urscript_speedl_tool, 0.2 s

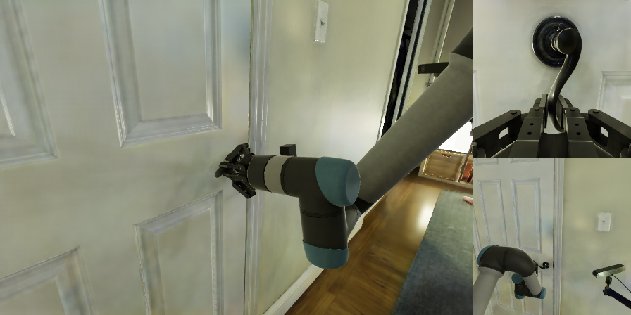R -23 212 546, -67 21 71, 17 98 -13, 11. Camera 357, 0 32 95, 100 -1 0

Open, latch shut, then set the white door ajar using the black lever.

speedl(in_tool([0.001, -0.001, 0.010, -0.01, -0.08, 0.03]), a=5)
rq_move(254)
